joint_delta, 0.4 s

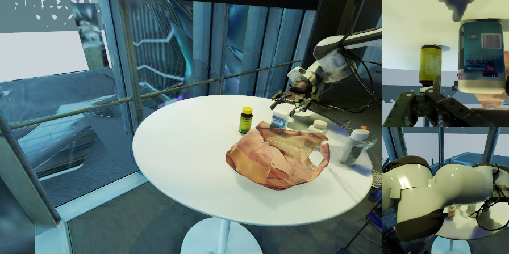R joints -47 71 38 -54 17 89 -118, 682 -113 84, -4 88 -47, -100 -5 -1, 82. Camera 281 567 404, 75 -45 -48, -53 -85 -2

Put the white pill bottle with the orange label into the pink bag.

R441258483240499649621494
